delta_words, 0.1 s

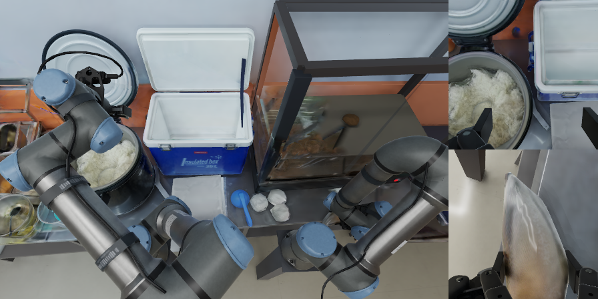R 595 1226 365, -25 95 18, -33 -26 91, 59. L -362 615 521, -5 87 49, 100 4 3, 88. Camera 1234, 1 84 54, 100 -2 0

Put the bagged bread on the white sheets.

R tipaway 0 close 5
